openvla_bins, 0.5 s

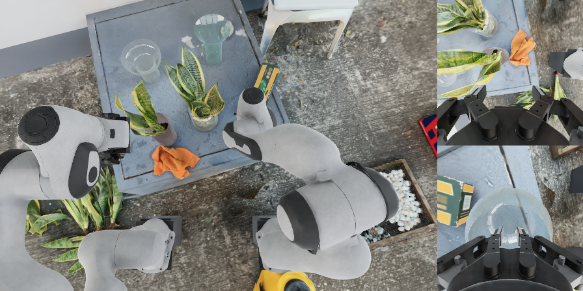R 116 -76 1041, 2 26 97, -6 96 -26, 27. L -303 -16 707, 0 6 100, 2 100 -6, 85. Camera 1394, -2 -26 -97

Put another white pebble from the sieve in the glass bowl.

130 115 74 128 128 128 79 128 128 128 128 128 128 255
